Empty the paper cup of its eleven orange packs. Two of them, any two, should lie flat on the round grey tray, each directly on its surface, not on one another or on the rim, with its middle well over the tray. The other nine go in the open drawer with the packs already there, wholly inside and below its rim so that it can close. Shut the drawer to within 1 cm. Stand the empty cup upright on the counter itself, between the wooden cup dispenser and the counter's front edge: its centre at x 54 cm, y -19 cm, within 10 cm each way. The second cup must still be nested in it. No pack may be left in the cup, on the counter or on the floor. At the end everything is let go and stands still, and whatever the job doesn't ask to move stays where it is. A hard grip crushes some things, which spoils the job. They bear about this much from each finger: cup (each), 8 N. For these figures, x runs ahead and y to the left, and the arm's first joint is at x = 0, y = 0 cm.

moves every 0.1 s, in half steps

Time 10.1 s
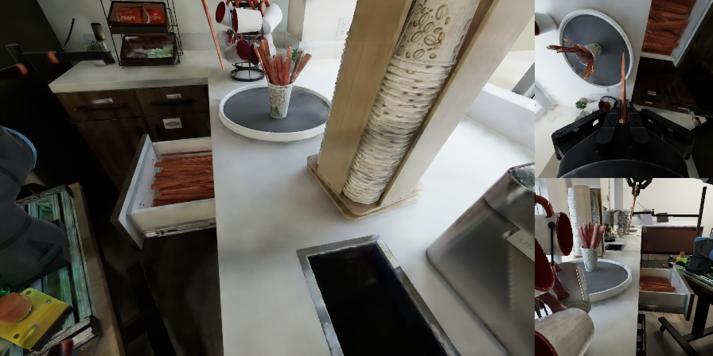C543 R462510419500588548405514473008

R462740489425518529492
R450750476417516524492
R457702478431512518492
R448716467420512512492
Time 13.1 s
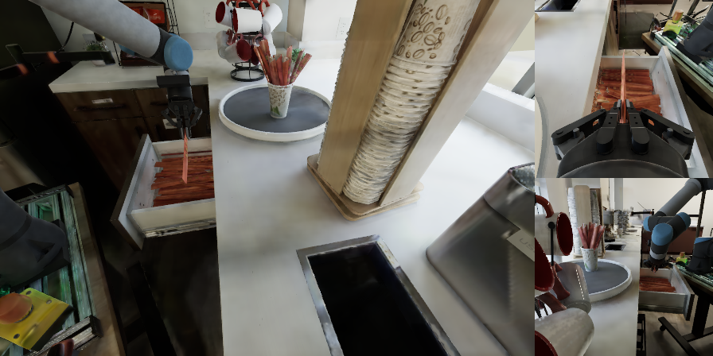C543 R438600401514576436402500479008

R420684479
R432644476
R455588483
R473552488
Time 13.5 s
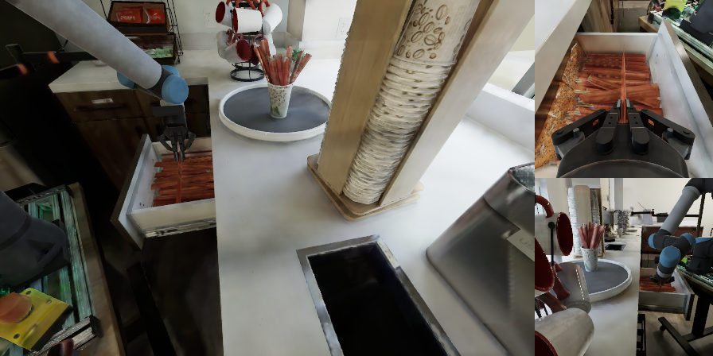C543 R428622398514576436402500479008

R484528494
R492514497
R496506500
hold
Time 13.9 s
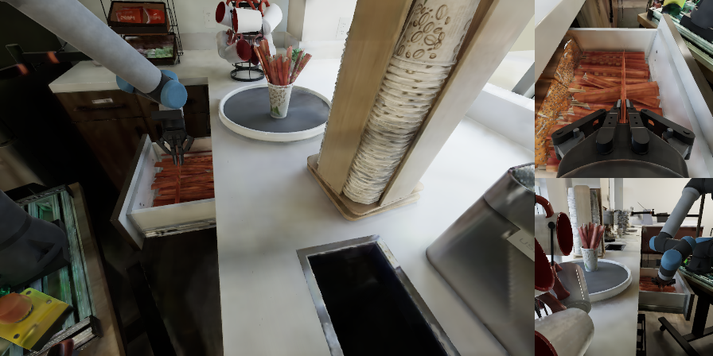C543 R427625397514576436402500479008

hold
hold
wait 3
R502500499500500500532
R502500499500500500532
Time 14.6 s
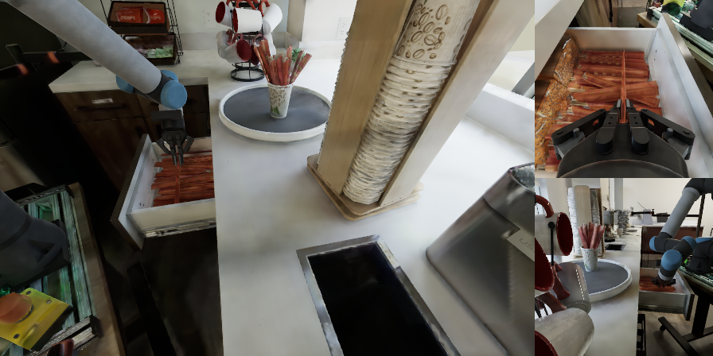C543 R426625397514576436402500479008

R502500499500500500532
R500500500500500500532
R500500500500500500524
R500500500500500500509
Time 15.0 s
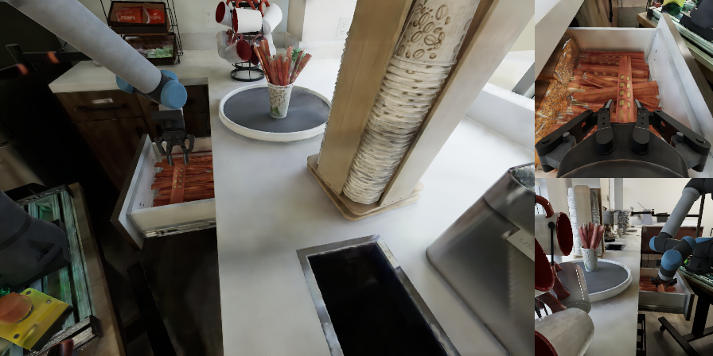C543 R426625397514576436402500479040

hold
R500500500
hold
hold
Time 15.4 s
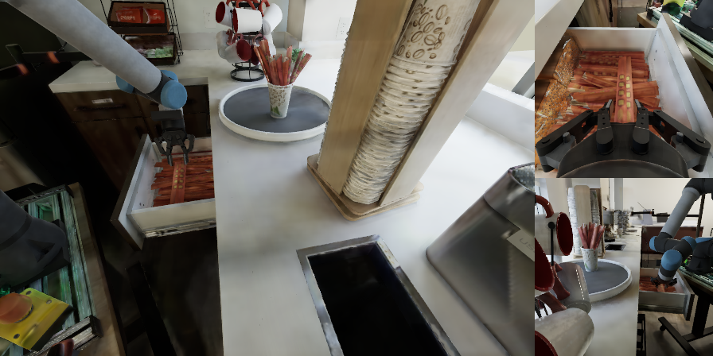C543 R426625397514576436402500479040

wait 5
R500500500
hold
R503466503
R505390506
R504316505
R501294502
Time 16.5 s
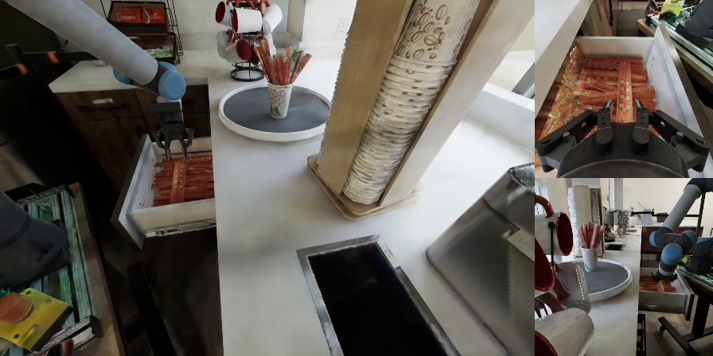C543 R427619398513575436402499479040

R500330500
R499384498
R499432498
R500464500
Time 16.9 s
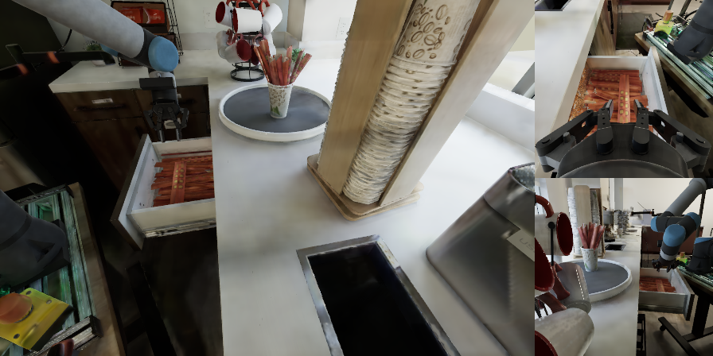C543 R426600397513575436402499479040

R501478502
R503486501
R503490503
R503494501
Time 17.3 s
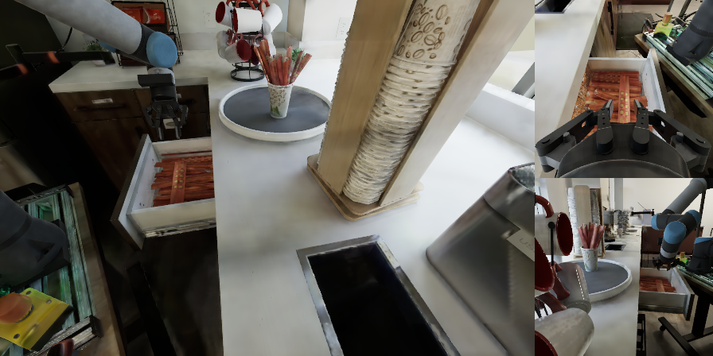C543 R426598397513576436402499479040

hold
hold
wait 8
R501502502500498500500
R510500508503494501500
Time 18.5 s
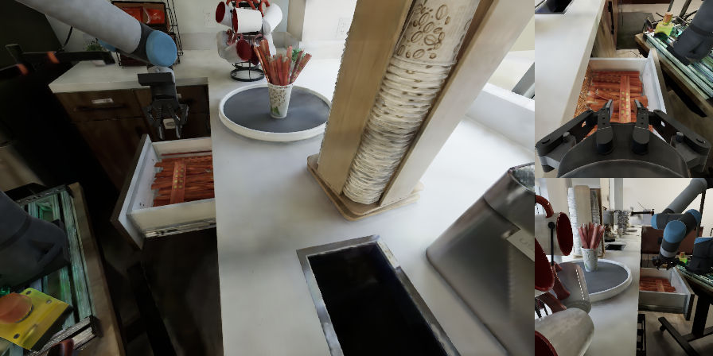C543 R427597398514576436402500479040

R527496521509488500500
R546490534515482500500
R567482547522474499500
R588468559527466497500
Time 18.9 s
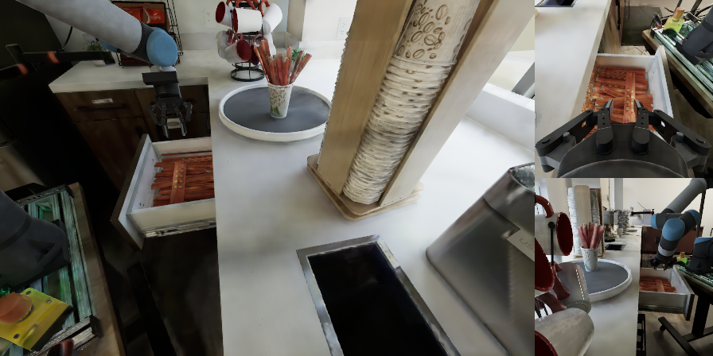C543 R432597401518579441404501472040

R606452571532458492500
R622434577534450489500
R636416579534444483500
R645396579531440477500
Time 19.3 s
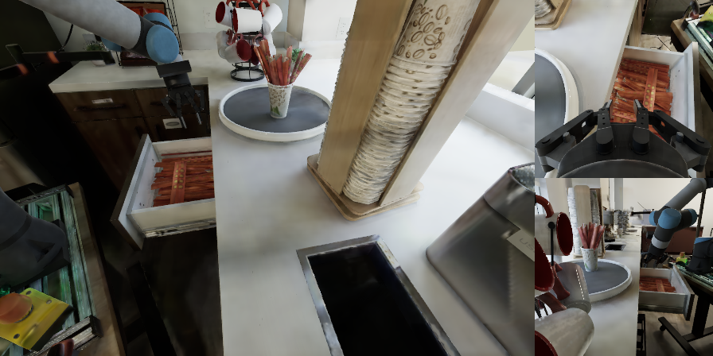C543 R443592408528585455410507457040

R652376574529436472500
R653356567524436465500
R650338555520436461500
R644326543514440454500
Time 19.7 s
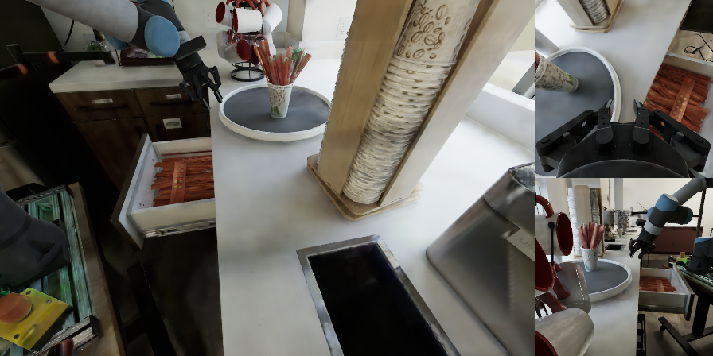C543 R464576418550584477429525434040

R634316530509444452500
R622314518504448450500
R608316506501454449500
R592324496497460449500
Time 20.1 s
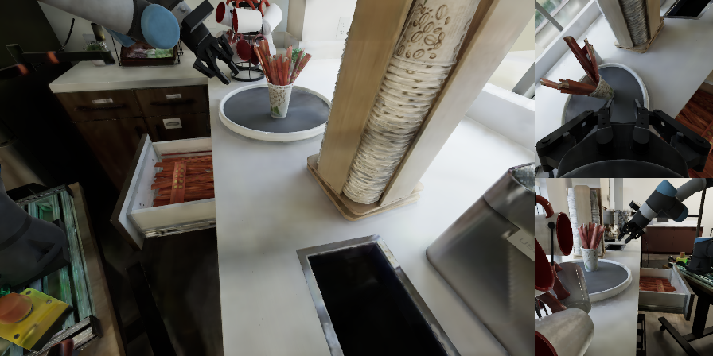C543 R479556421569572493452539422040

R577336490494468452500
R561356486494474457500
R545380484493480466500
R532408488495486474500
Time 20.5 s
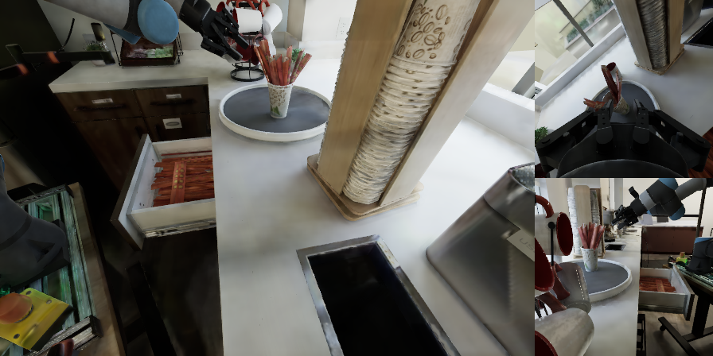C543 R487539420581559500469543415040

R518438492497492484500
R511460495500496489500
R505474498500498496500
R502482499
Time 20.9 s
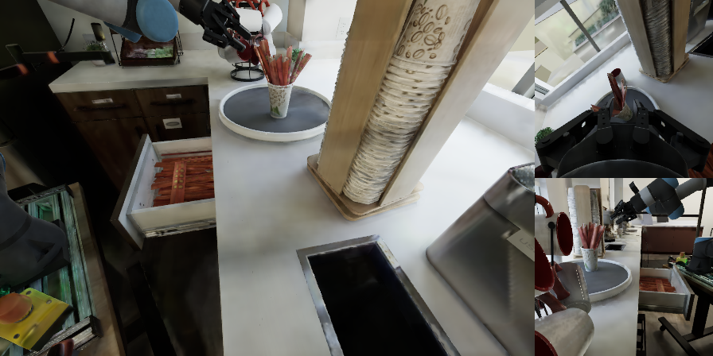C543 R489535419584555502473544414040

R502486499
R500488500
R500490500
R500492500
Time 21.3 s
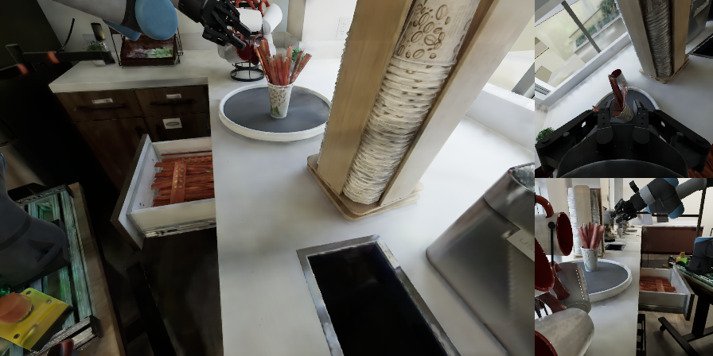C543 R489533419584555502473544414040

R500496500
hold
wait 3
R544530504
R630586505502500499500
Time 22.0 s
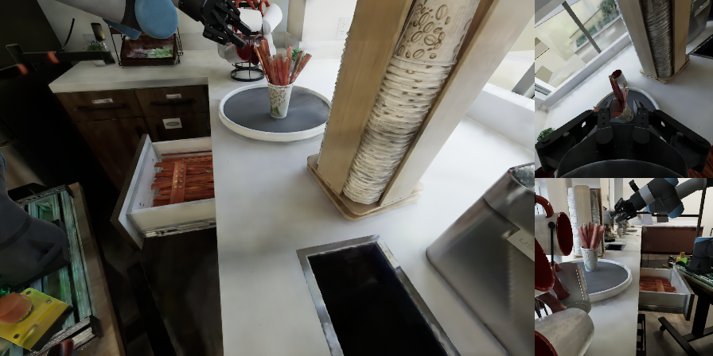C543 R489533419584554502474544414040

R672616502
R651604500
R608578497
R563548498
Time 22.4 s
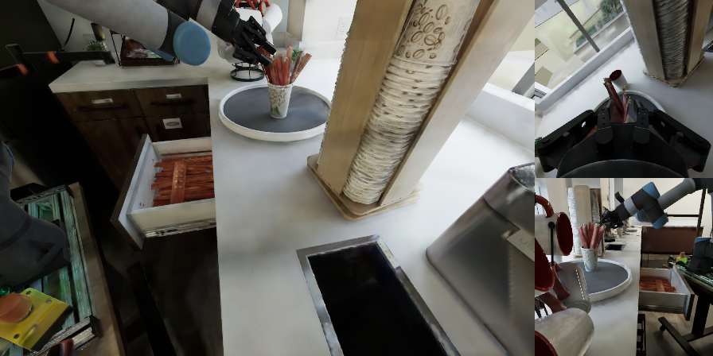C543 R506544419584554503474545415040

R532528499
R516518502
R507510501
R501506502
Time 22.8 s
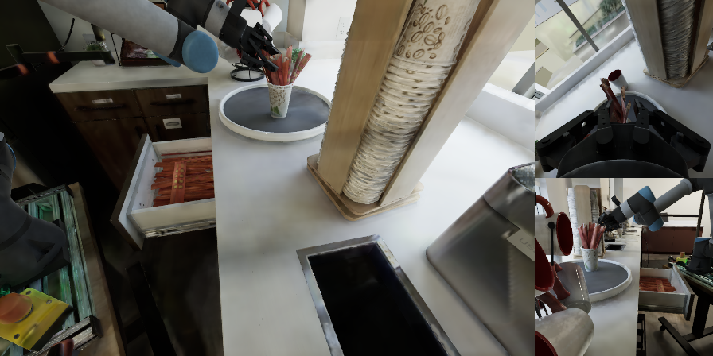C543 R511547419584554503474545415040

hold
R496498500
R494496501
R496496500
R496496500
R496496500
R497496499
R497496499
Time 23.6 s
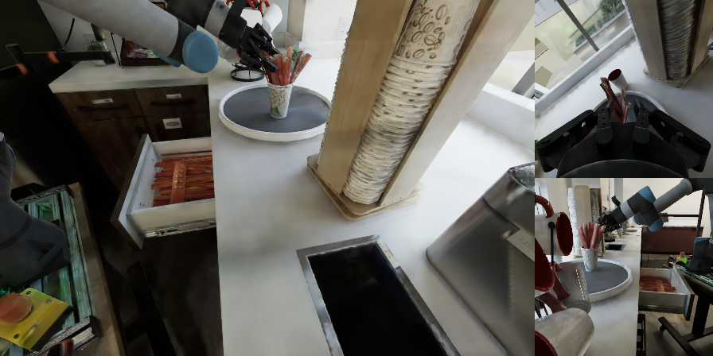C543 R511547419584554503474545415040

hold
hold
hold
hold
hold
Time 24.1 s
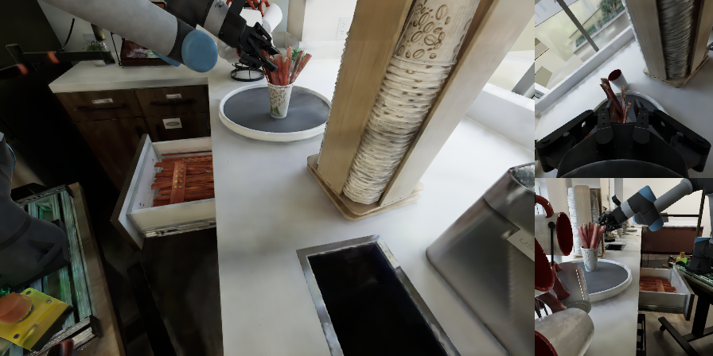C543 R510547419584554503474545415040

R500502500500500500460
R500500500500500500460
R500500500500500500460
R500498500
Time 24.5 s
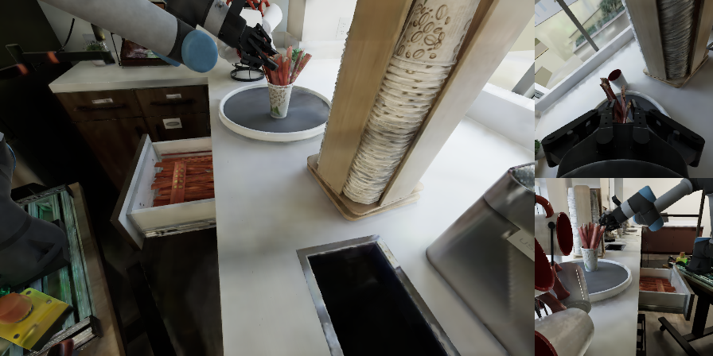C543 R510547419584554503474545415021

R499498498500500500472
R499498498500500500487
R498490495500500500495
R498484490500500500495
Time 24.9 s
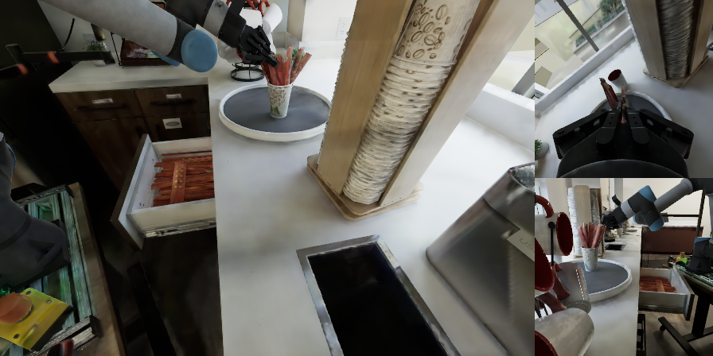C543 R510547419584554503474545415005

R497476488500500500495
R496472486
R495470485
R495468485
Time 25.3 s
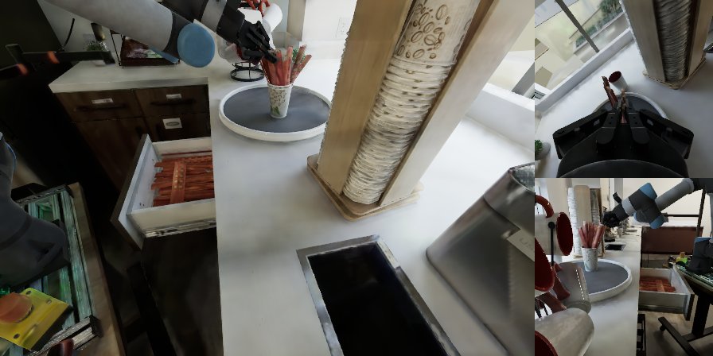C543 R510543417584554503474545415005

R497476488
R499482492
R499490494
R500494496
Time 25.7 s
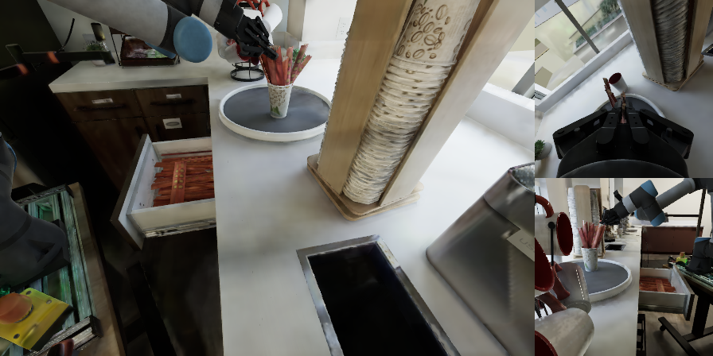C543 R509541416584554503474545415005

hold
hold
hold
hold
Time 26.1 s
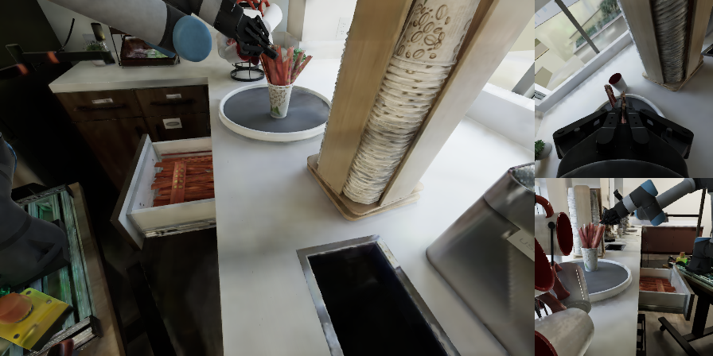C543 R509541416584554503474545415005

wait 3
R498484495
R489440476
R477376449
R456310417
R429258387
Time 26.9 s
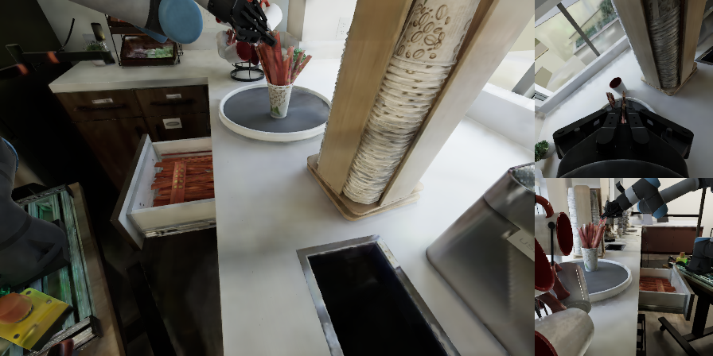C543 R507529410584555502473545415005

R438298405
R418286390
R402294384
R419340407
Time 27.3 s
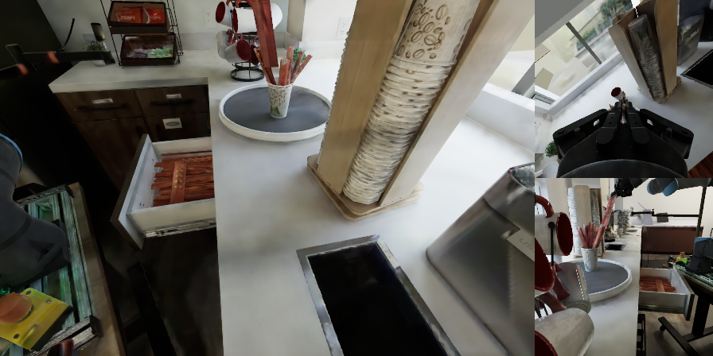C543 R497503397584555502473545415005

R413352410
R429386429
R447420451
R466448469
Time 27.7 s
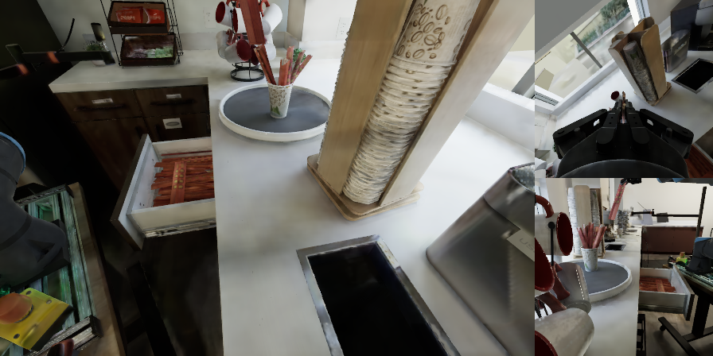C543 R489489388584554503473545415005

R482470484
R492482493
R497488497
R500492500
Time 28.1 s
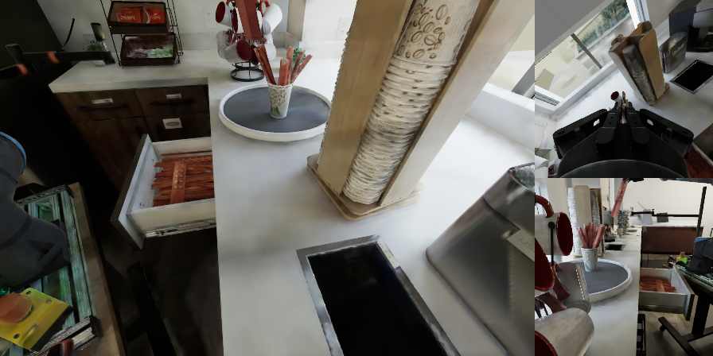C543 R487487387584554503474545415005

R500494500
R501496502
hold
hold
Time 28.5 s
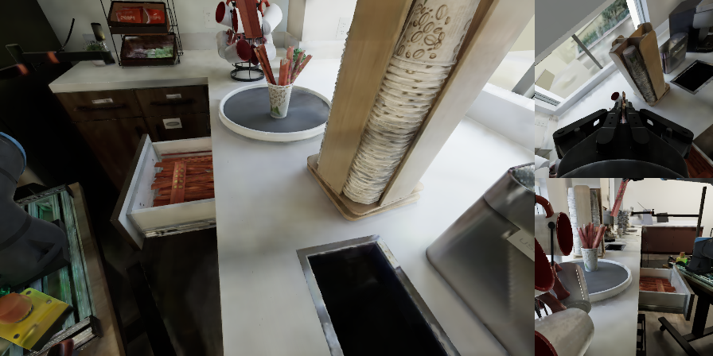C543 R487486387584554503474545415005

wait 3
R501508502498498501495
R500522509491494504495
R496542520482488508495
R491570533467480515495
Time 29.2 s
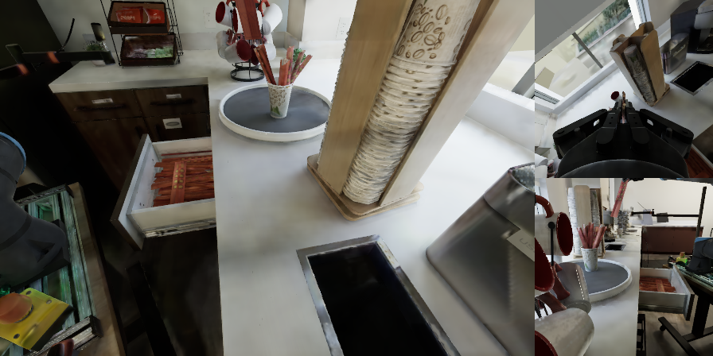C543 R487487387584555503475542413005

R485600544455470522495
R477628556442460528495
R468652565432450535495
R457674570423440539495
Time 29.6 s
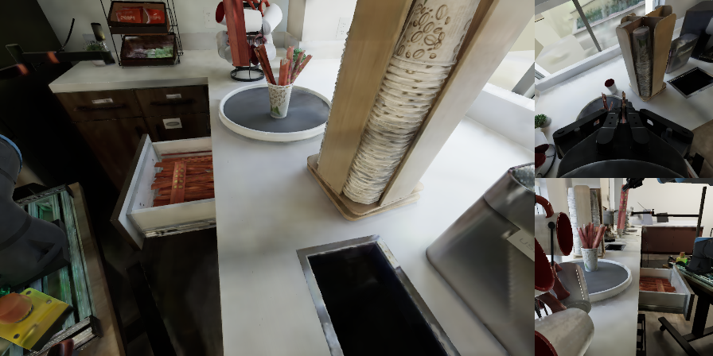C543 R484500394577564502486520403005

R445690573416432542495
R431704571409422546495
R417712568406416549495
R403716563405408552495
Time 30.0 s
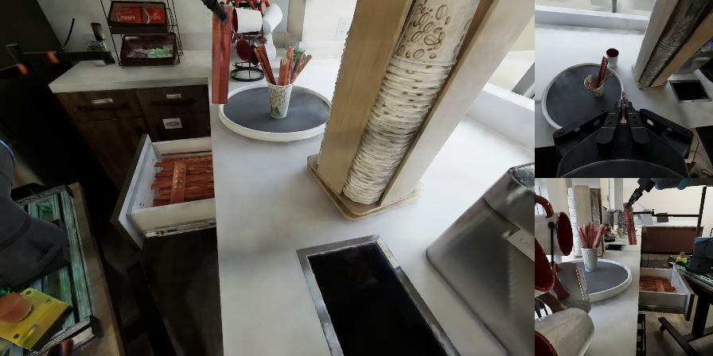C543 R477523403564577498516484403005

R393716555404404554495
R382714544405400556495
R375706534407398557495
R372696523412398557495
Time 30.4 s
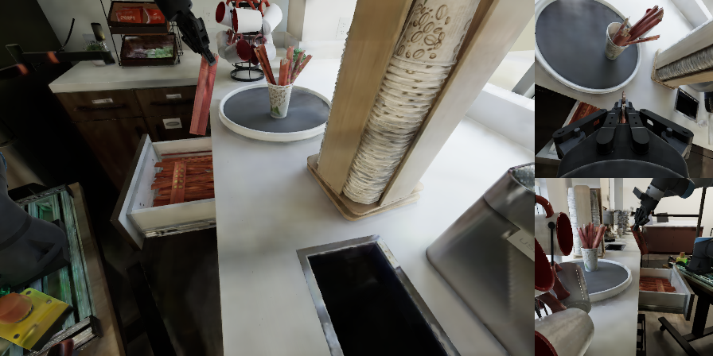C543 R464548409548587488558458430005

R370684513416400557495
R372668503422404557495
R378652496428410554495
R387634487435418551495
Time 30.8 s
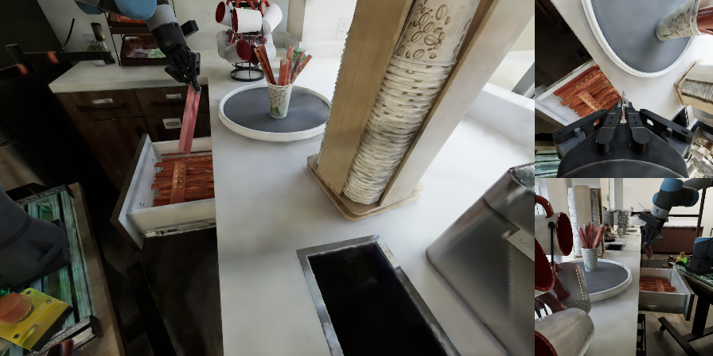C543 R449568411534591475588460475005

R399616484444428547495
R413596482453438541495
R428576482463452534495
R447556484472464526495
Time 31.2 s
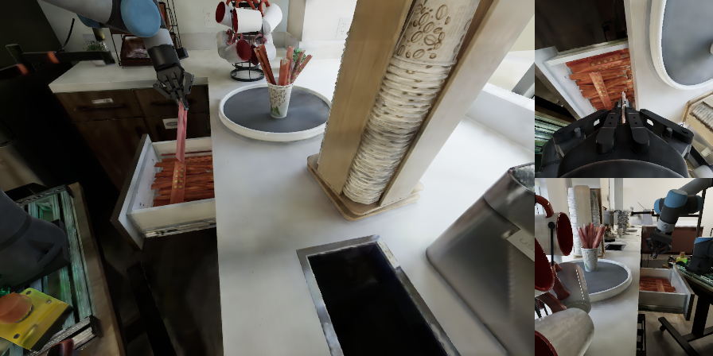C543 R438580409527590465596474507005

R464538488481478517495
R479524492489486509495
R488516492494494505495
R493510494
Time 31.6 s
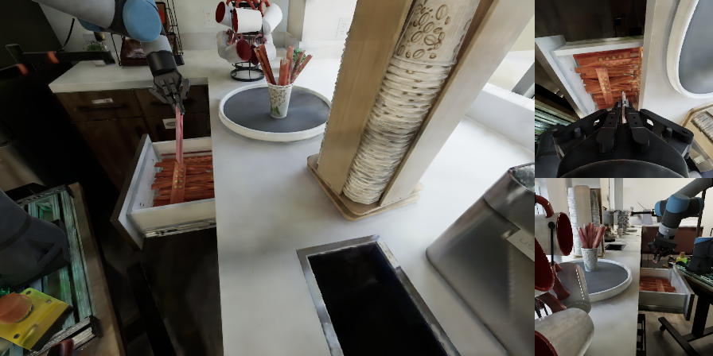C543 R435582409525589462597479515005

R496508495
R496508495
R496506495
R498504496
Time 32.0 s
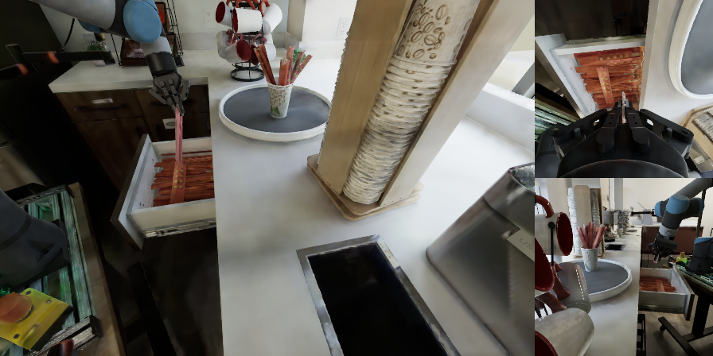C543 R435583408524589462597480515005

hold
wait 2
R503522503
R507580510
R509652511
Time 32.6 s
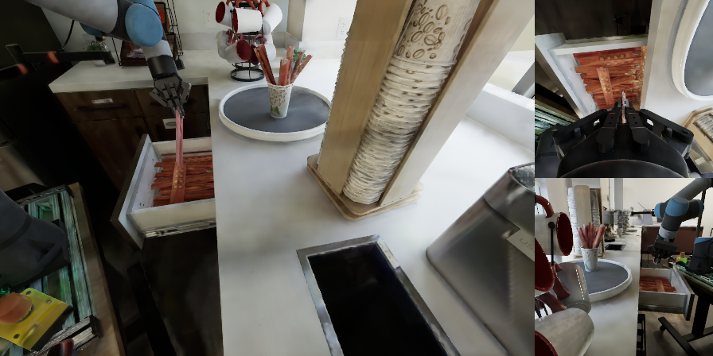C543 R435587408524589461597480516005

R506712508
R499734498
R494706492
R493646490
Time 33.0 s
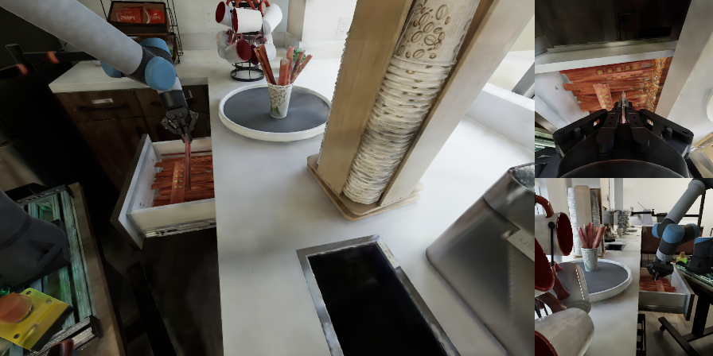C543 R435612409524589461597480516005

R494590492
R497546497
R499522498
R500508500
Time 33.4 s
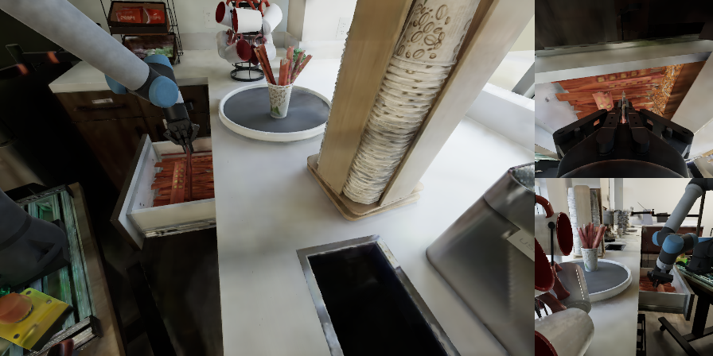C543 R434621408524589461597480516005

hold
hold
hold
hold
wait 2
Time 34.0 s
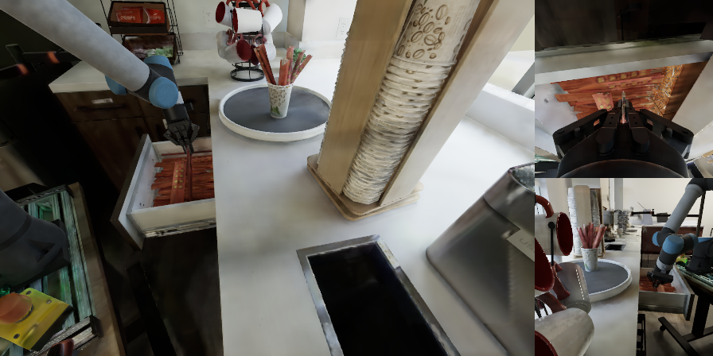C543 R434621408524589461597480515005

R501500502500500500537
R501500502500500500537
R501500502500500500537
R501500502500500500537
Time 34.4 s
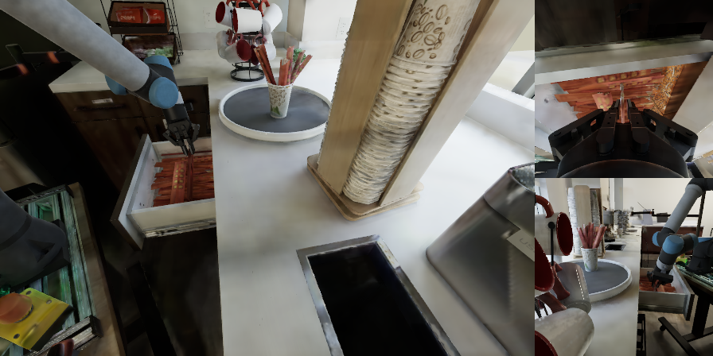C543 R434621408524589461597480515022

R501500502500500500528
R501498502500500500513
hold
hold
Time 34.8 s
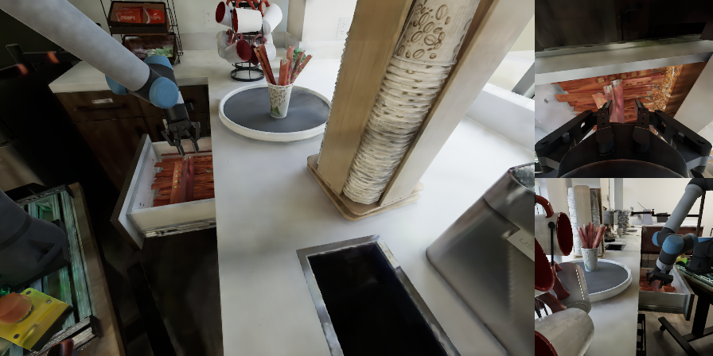C543 R434621408524589461597480515042

hold
hold
hold
hold
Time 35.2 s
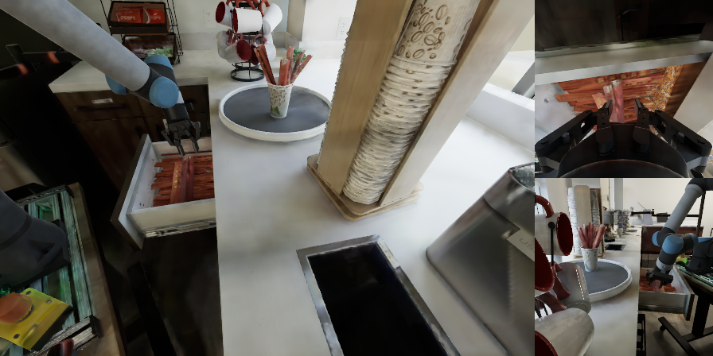C543 R435621408524589461597480515042

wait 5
R497464493
R483388472
R466314449
R460298439
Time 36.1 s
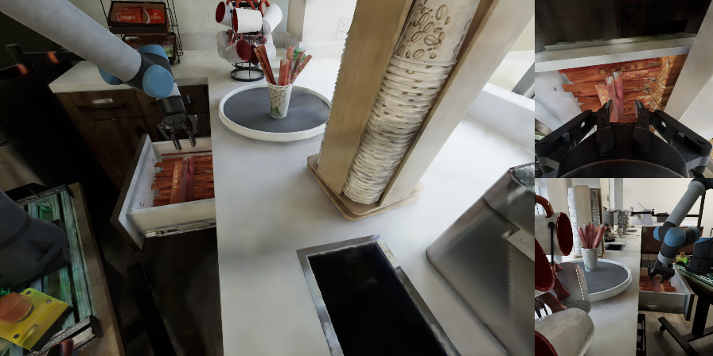C543 R433614407524589461597480516042

R465338446
R476394461
R487442475
R493472485
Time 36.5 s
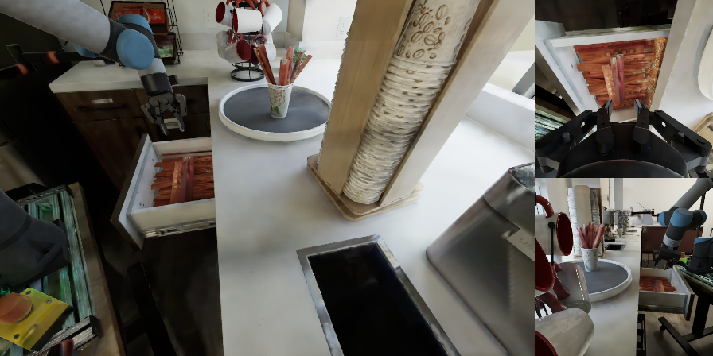C543 R429595401524589462597480516042

R496488491
R499494494
R500498496
hold
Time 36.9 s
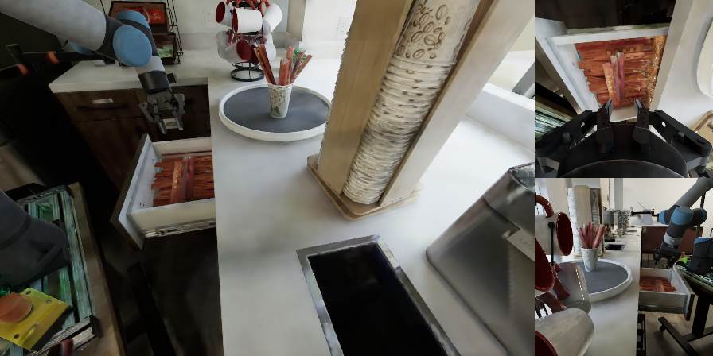C543 R429593400524589461597480515042

hold
R505502502504504498500
R521498512515514493500
R545492528534532487500
R578482546555554480500
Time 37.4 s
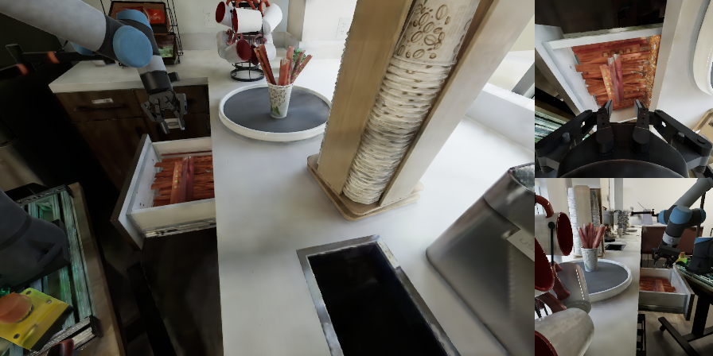C543 R432593401524590465597477509042

R613464561575574473500
R650442571593592469500
R681414572610604466500
R707384565621610463500
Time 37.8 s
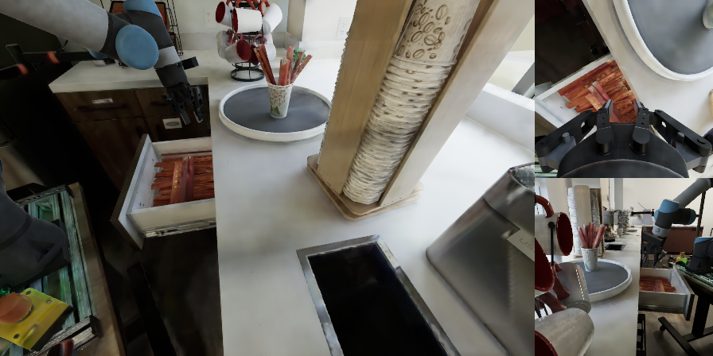C543 R448587409528595490589470465042

R723352551630612463500
R676374535603584471500
R674354516603580471500
R668338499604574473500
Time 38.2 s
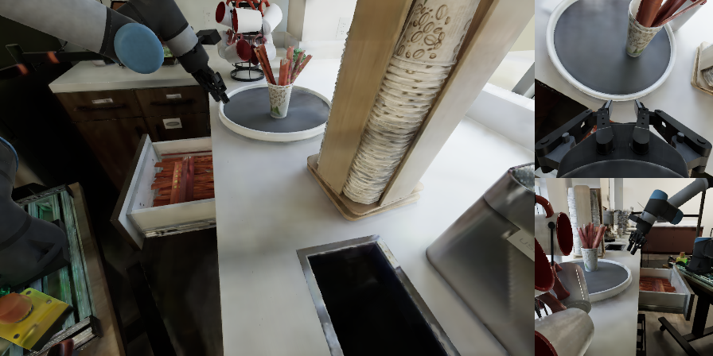C543 R471571414543588520562487422042

R668318484608570471500
R657308469608564471500
R635314459597554472500
R606338459582542476500
